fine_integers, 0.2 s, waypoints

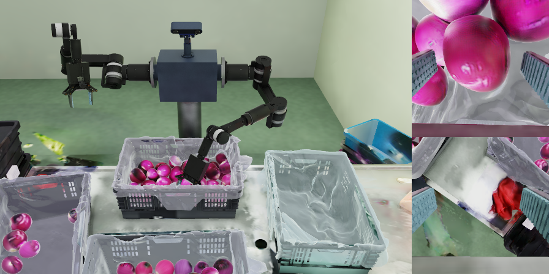R 343 -496 470, 27 -2 -96, 62 -76 19, 84. L 579 -13 111, 36 -40 -84, 59 80 -12, 84. Base. Camera 1845 96 1321, -83 0 -56, 0 100 0
34278,-49615,46979,28218,10410,3779,8440,57920,-1328,11067,7818,25018,-3892,8440,0,0,0

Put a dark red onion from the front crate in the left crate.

34264,-49622,46991,28214,10409,3774,8440,58121,-1728,10267,7817,25015,-3891,8440,-6,10,13
